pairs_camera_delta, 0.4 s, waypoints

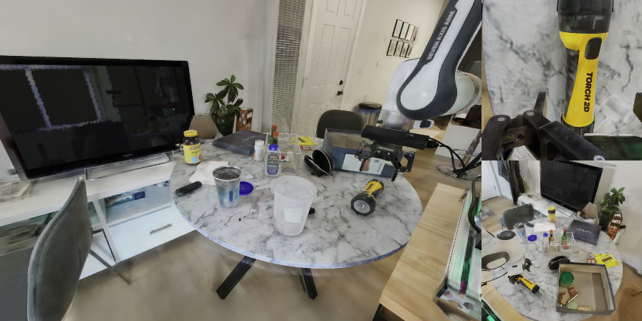R 456 51 643, 0 90 43, -71 -31 64, 88. Camera 430, 0 -90 -43

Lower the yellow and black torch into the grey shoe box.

position x=-6 y=+78 z=+29 rotation rx=+0.1 ry=-0.8 rz=-0.1
